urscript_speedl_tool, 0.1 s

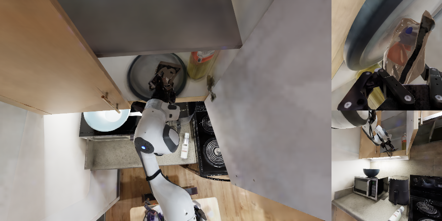R 3 636 338, 21 40 89, -66 -61 43, 62. Camera 1351, 0 96 29, 100 0 0

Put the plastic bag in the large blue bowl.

speedl(in_tool([-0.054, 0.028, -0.077, 0.00, 0.00, 0.00]), a=5)
rq_move(191)
